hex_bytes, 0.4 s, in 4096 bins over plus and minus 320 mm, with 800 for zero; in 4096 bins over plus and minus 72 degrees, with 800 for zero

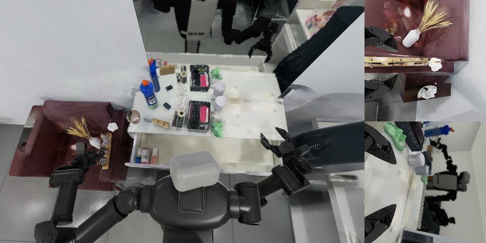R 485 892 293, -34 26 90, 94 0 35, 92. L -571 1128 213, -5 84 54, 100 5 2, 51. Camera 1018, 0 93 36, 100 0 0

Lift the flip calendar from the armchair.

800800800800800800000800800896800800800768
